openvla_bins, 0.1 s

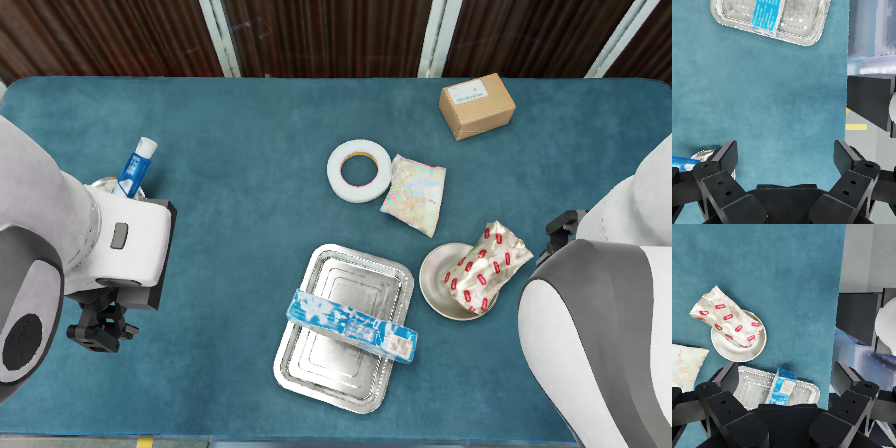R 241 87 547, 0 42 91, 0 91 -42, 85. L -222 73 553, 0 36 93, -7 93 -36, 85. Camera 831, -1 -37 -93

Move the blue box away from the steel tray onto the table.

128 128 128 128 128 128 255 138 130 134 128 129 131 237
